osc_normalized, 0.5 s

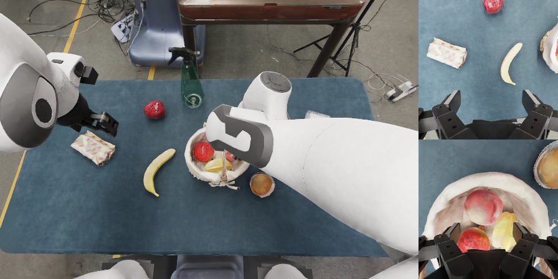R 428 -81 129, -6 23 -97, -94 -33 -2, 74. L 379 267 340, 5 1 -100, -14 -99 -1, 85. Camera 138 -35 852, 39 4 -92, 2 -100 -3

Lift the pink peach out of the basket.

[0.014, 0.019, -0.164, -0.086, -0.062, 0.022, -0.74, 0.000, 0.000, 0.000, 0.000, 0.000, 0.000, -1.00]
